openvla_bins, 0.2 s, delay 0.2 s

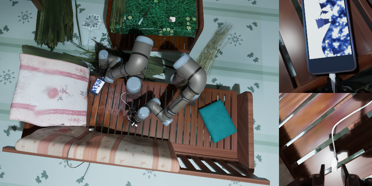R -36 243 1670, -22 36 91, 65 -64 41, 30. L -325 -151 1830, -14 49 86, -85 -51 15, 10. Camera 1750, 0 -25 -97

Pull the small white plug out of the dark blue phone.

128 128 128 128 128 128 88 129 128 128 127 130 130 0
